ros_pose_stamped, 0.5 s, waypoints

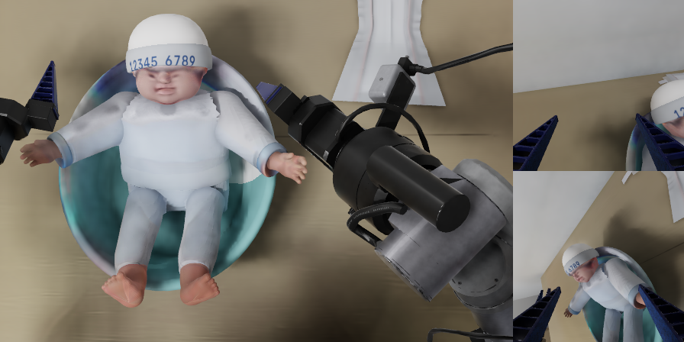R 430 -30 276, 68 37 -63, -35 -59 -73, 103. L 537 324 239, 92 -26 -28, -26 -96 2, 103. Camera 181 30 1032, 23 -2 -97, -7 -100 0
right_pose: {position: {x: 0.4299, y: -0.0295, z: 0.2762}, orientation: {x: -0.847, y: 0.314, z: -0.282, w: 0.324}}
right_gripper: {position: 0.1034}
left_pose: {position: {x: 0.5368, y: 0.3239, z: 0.2386}, orientation: {x: 0.794, y: -0.099, z: 0.593, w: 0.088}}
left_gripper: {position: 0.1034}

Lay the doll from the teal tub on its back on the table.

right_pose: {position: {x: 0.4005, y: 0.0159, z: 0.2531}, orientation: {x: -0.757, y: 0.551, z: -0.143, w: 0.321}}
